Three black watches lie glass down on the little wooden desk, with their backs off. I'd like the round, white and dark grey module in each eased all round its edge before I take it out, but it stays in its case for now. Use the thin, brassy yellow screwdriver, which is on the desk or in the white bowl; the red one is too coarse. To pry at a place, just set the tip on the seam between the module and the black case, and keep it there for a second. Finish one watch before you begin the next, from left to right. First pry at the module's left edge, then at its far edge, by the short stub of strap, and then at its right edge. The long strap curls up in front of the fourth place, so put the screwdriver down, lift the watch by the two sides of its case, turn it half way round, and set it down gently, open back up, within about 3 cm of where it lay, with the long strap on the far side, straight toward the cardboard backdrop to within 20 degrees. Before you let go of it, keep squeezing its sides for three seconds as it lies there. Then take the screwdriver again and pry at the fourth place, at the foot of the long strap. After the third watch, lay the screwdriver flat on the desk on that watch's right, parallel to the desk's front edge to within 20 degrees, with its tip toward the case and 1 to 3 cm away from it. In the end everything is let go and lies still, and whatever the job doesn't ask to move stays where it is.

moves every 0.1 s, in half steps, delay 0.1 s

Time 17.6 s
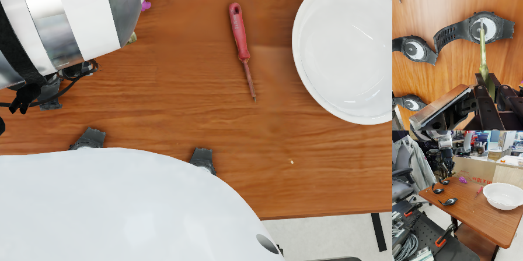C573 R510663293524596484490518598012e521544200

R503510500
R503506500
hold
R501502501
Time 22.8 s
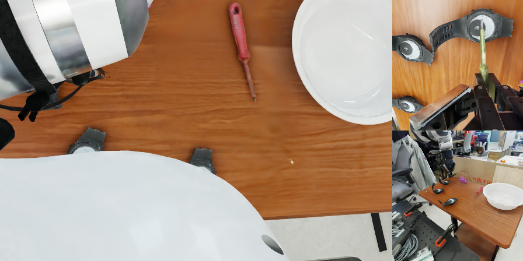C573 R512664294524596486489517598012e521544200

R494500497
R493500499
R493500499
R493502499
R493502499
R496502499
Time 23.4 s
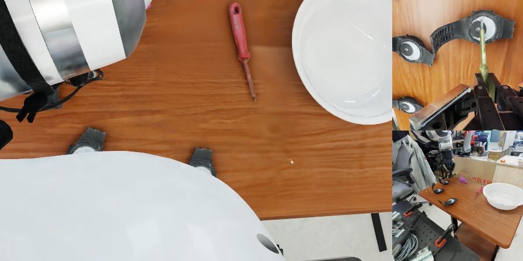C573 R511665293524596486489517598012e521544200

hold
R499502501
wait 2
R499502501
R500502500
R500504500
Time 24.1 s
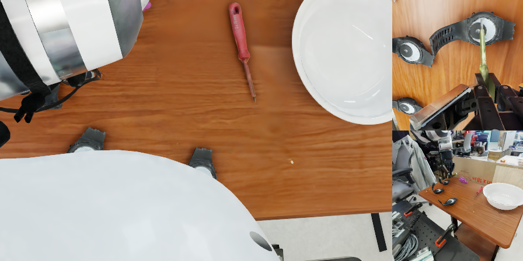C573 R511665293524596486489517598012e521544200

R501504499
R501504499
R501504499
R504504498
R504504498
R504506498
R504506498
R504506498
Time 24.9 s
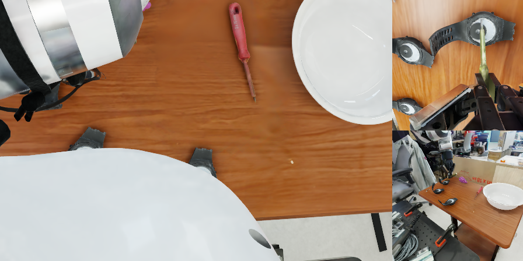C573 R511665293524596486489517598012e521545200

R504506498
R504506498
R504506498
R504506498
R504506498
R503504500
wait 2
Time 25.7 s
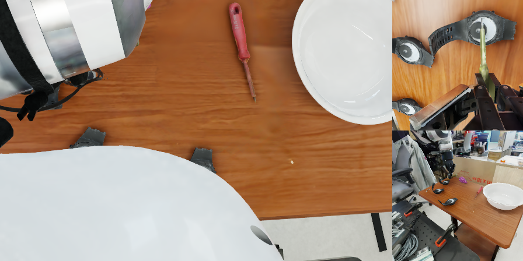C573 R512666293524596485490518598012e521545200

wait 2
R499486501
R500474503
R504470510
R510464515
R518466525
R523472528
R519476524
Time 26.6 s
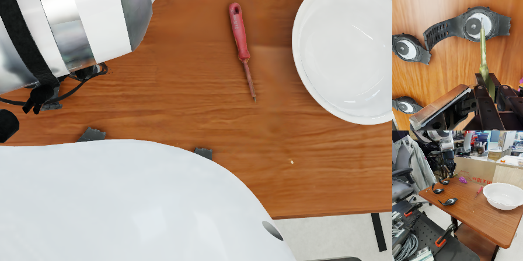C573 R513665295523596486491517598012e521545201

R513484518
R507490513
R503492508497494500490
R502492507497494500490
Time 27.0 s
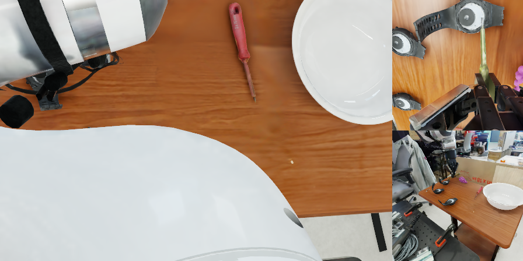C573 R515664297523596486493516598012e522546202

R500490508499494501490
R499488507499494501490
R499488507499494501490
R499488507499494501490
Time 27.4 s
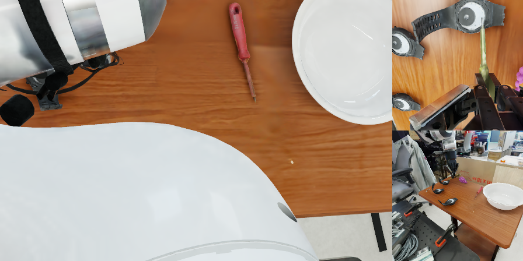C573 R516666297524596485493517598012e522546202

R497488509499494501490
R497488509499494501490
R497488509499494501490
R497488509499494501490
R497490509499494501490
R497490506
R499494501
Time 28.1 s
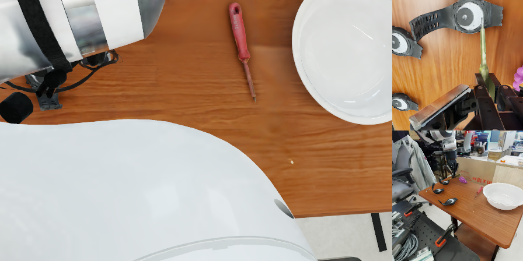C573 R515665298524596486491516598012e522547202

R500498500
hold
hold
R499498499
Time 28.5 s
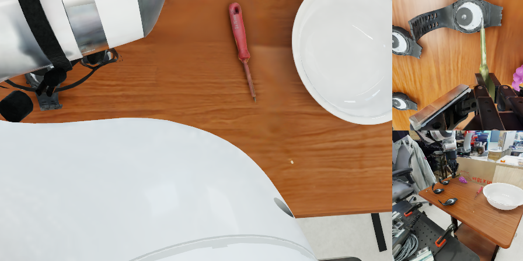C573 R515666298524596486491517598012e522547203

R499498499
hold
R499500499
hold
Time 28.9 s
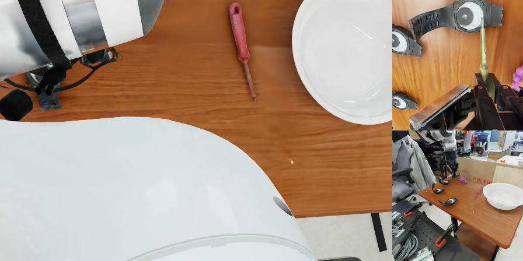C573 R515665298524596486490517598012e522547203

R499504499
R500504500
R500504500
R500504500
R499504501
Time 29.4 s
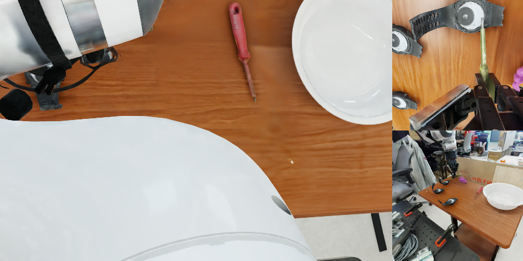C573 R515666298524596485490518598012e522547203

R500504500
hold
hold
R501504501
R501504501
R501504501
R501504501
R501504501
R501504501
R501506501
R501506501
R501506501
R501506501
R503506500
R503504500
R501504499
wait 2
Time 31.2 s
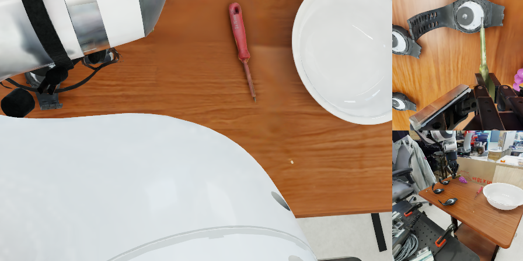C573 R516667298523596485490517598012e522548203

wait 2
R499484499
R499470499
R499460499
R499452499
R506452494
R510454490
R522462480
R532472470
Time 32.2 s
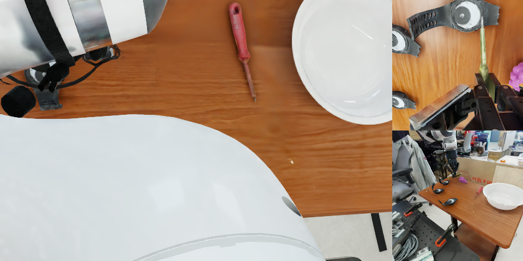C573 R516664299523596486490516598012e523547203

R533478468
R529484472
R521484478
R514484483
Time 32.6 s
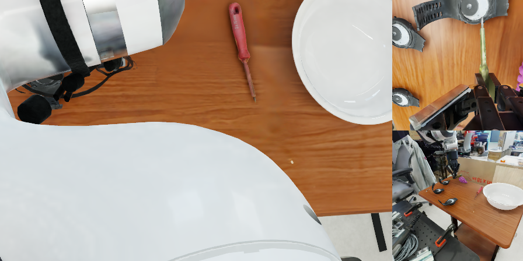C573 R519665297523596485491517598012e523545202

R510482487
R508480488
R507478490
R507480490
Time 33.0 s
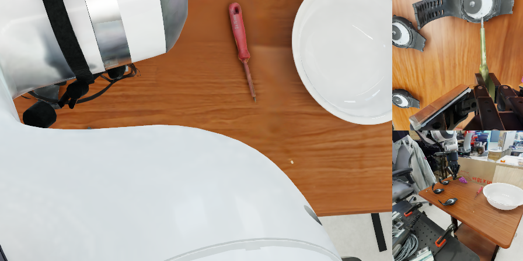C573 R520667296523596485491517598012e524545202

R507480490
R507480490
R507482490
R507484490
R505484491
R504486493
R503488494
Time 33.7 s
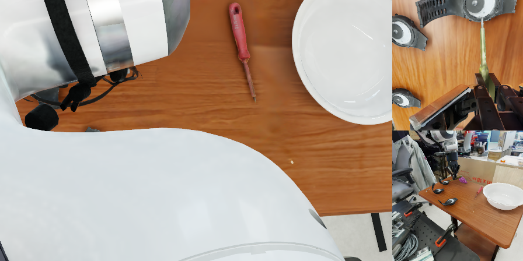C573 R520667295523596485491517598012e524545202

R503490497
R503490497
R503490497
R501490499
R501490499
R501492499
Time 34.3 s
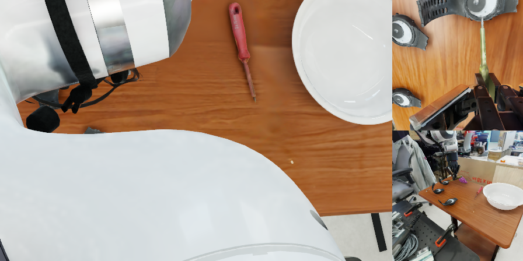C573 R520667295523596485490517598012e524544201

R500494497
R500498497
hold
R500502497
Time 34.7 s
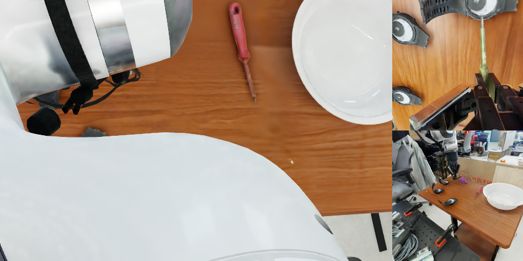C573 R521666295523596486490517598012e524544201

R500504500
R500504500
R500504500
R500506500
R499506501
R500506503
R500506503
R500506503
R502506504
R502506504
R502506504
R503506503
R503506503
R503506503
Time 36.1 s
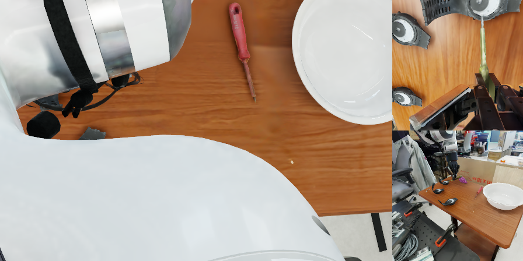C573 R521667294523596485490517598012e524544201

R503506503
R503504503
R503504503
R501504501
R501504501
R500504503
R500504503
R500504503
R500504503
R499504501
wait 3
R499494501
R499484501
R511470503500500503490
R526456505502500504490
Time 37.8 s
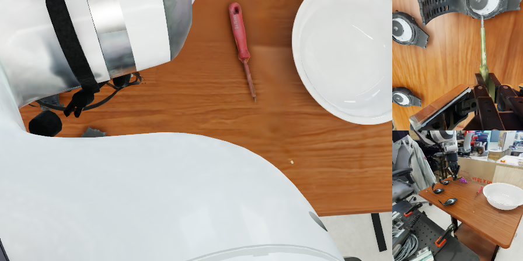C573 R521667295524596486490517598012e524544201

R538462500505504518490
R544470495508504535490
R545484482510506548490
R543492469510508554490
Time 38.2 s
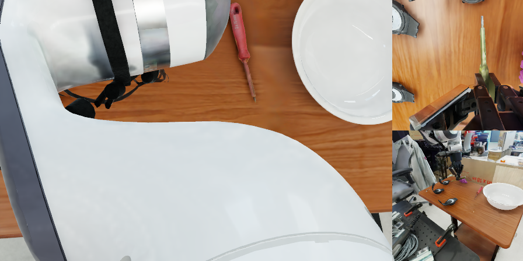C573 R527667298517598488492513599012e528543202

R536502462511508555490
R524506460511506552490
R506498462509504539490
R495498465506502534490
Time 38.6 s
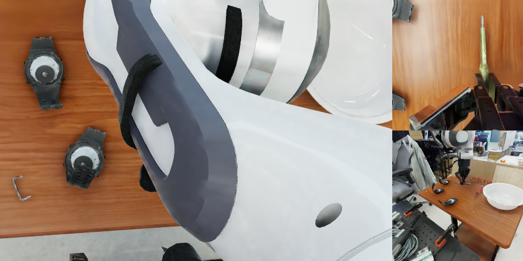C573 R536672297492599493495507600012e539540203

R485496469506500531490
R481496474508500530490
R485494478508500527490
R488488480506500520490
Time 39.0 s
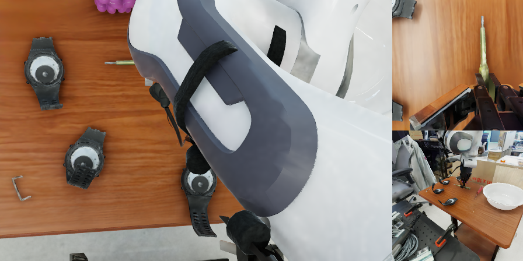C573 R537676295478598496497503600012e544540204

R487488482505500515490
R484490485505498513490
R480494486503498511490
R481498488503498511490
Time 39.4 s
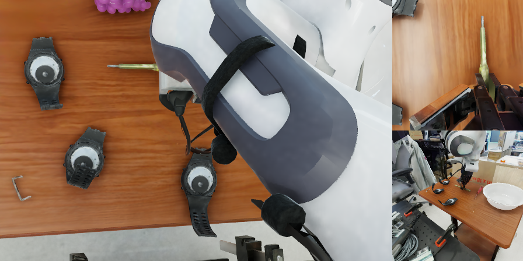C573 R538677294472596497498502600012e547540204

R483496489503498508490
R484492490504498507490
R486486492503498506490
R500500500500500500490
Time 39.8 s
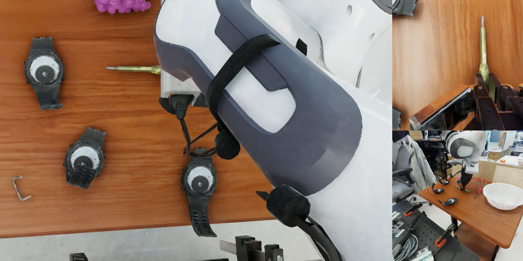C573 R538679293470595498498502600012e548541205

hold
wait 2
R499500499500500500524
R499500499500500500524
R499500499500500500524
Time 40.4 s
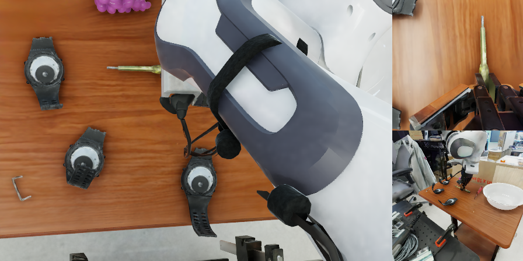C573 R538679293470595498498502600017e548541205

R499500499500500500515
R499500499500500500506
hold
hold
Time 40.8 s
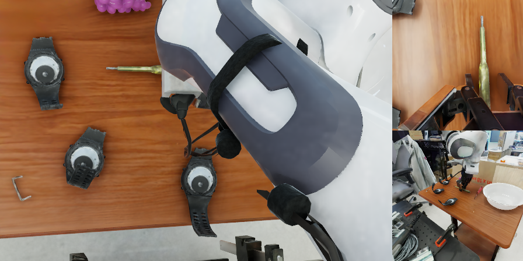C573 R538679293471596498498502600037e548541205

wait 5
R497476500501494499500
R497456500504488498500
R487446499507472496530
R477440498511458494530
R466440495513450493527
R459446491515444493518
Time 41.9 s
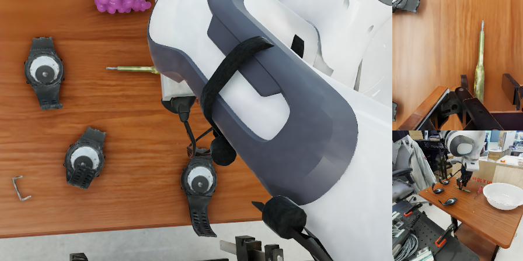C573 R537676295473596498487498599053e547540204

R454452487514442491509
R457456484514442491500
R460460484514442491500
R461462485514442491500
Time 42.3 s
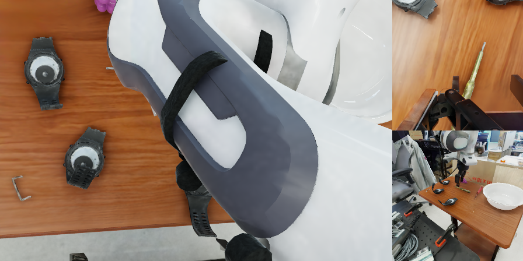C573 R530672295477597498460493592067e545538202

R461462485512442490500
R461464485512442490500
R461464485511442491500
R460464487511442491500
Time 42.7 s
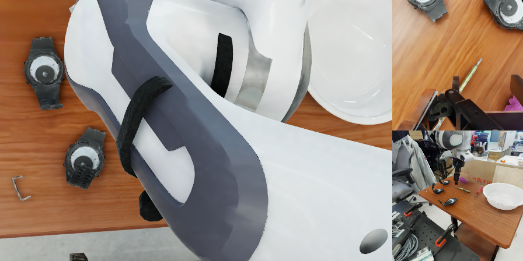C573 R523670295482598498436490577067e542537201

R462464488511442491500
R463464490510442490500
R462466491510442490500
R460466492510442490500
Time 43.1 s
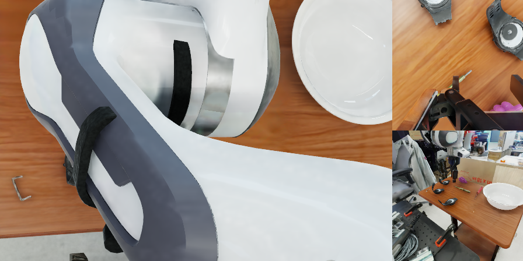C573 R516669294487599498418490556067e540536200

R460468495508440488500
R460468498507440490500
R460468498507440490500
R460470498504442490500
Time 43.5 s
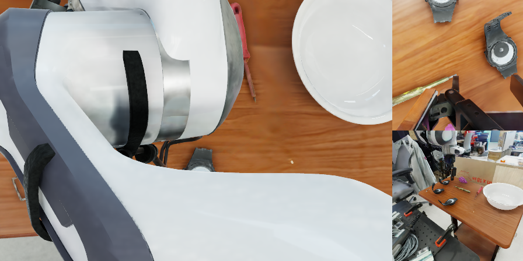C573 R509667293492600499405492530067e538536199

R474474498503458491500
R477476498500460492500
R483480498500462492500
R484480499500464492500
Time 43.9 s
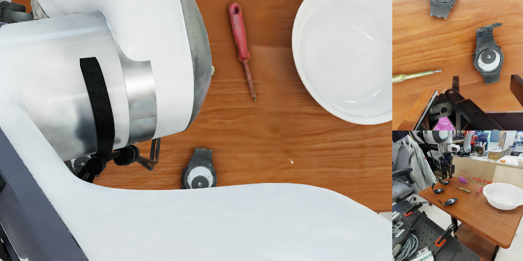C573 R503666293495600500400495509067e536536198

R489482500498472493500
R489486500498476493500
R489490500498478493500
R489494500498478493500
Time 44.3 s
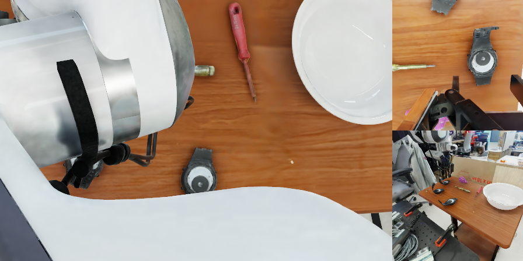C573 R501665293497600500400497496067e535536198

R487496499497478494500
R492494500498482496500
R497490503498486496500
R502486504498492496500
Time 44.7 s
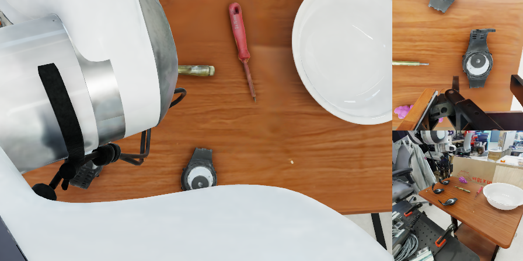C573 R498667292498600500401498488067e534537199

R504484504498494496500
R503484503498494496500
R503484503498494496500
R501486501
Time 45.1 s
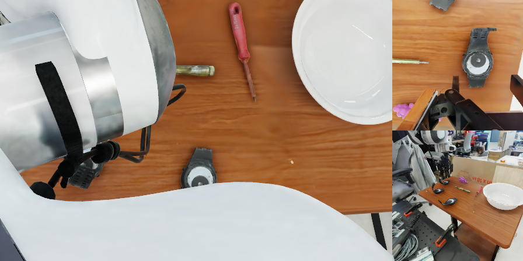C573 R498667293499600500401499487067e534537199

R503488500
R501492499
R503496497
R501496496
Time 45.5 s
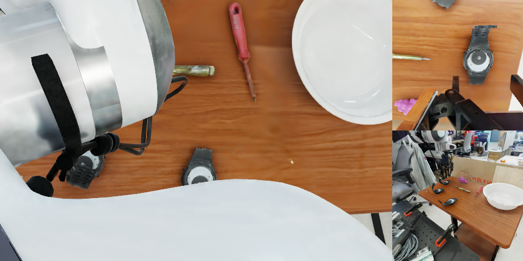C573 R498665293500600500401500485067e534537199

R501498496
R501498496
R501498496
R501498496
R501498496
R501498496
R501498496
R501498496
R501500496
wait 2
R501522496
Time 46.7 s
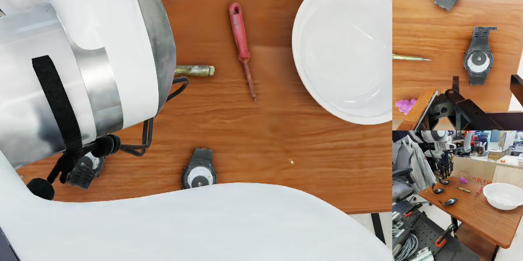C573 R499665293500600499401500485067e534537199

R501540493
R501552493
R499546499
R497546506
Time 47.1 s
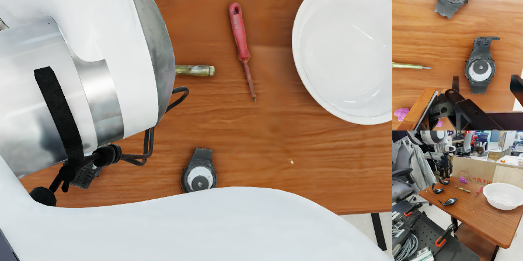C573 R499668290501600498401501485067e534537199

R496542510
R496540513
R496538513
R495534514
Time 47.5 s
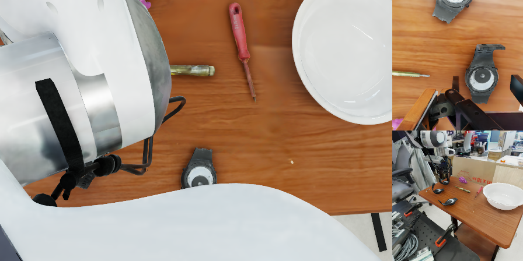C573 R500672289501600498401500485067e533538200

R495534514
R496532516
R496534513
R498532514
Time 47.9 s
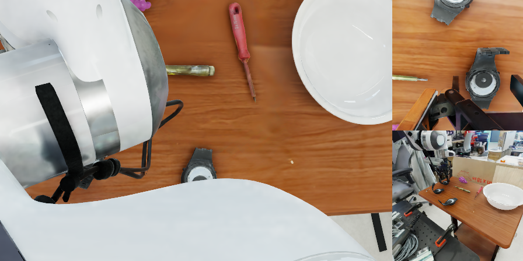C573 R500675288501600498401500484067e533539201

R496526516
R496520516
R496516516
R496514518
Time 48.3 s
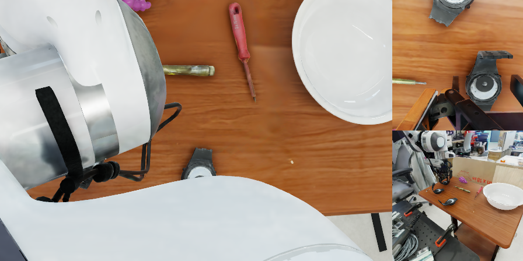C573 R500677288501600498401500484067e533540202

R498516517
R498514514
R499512513
R499506510
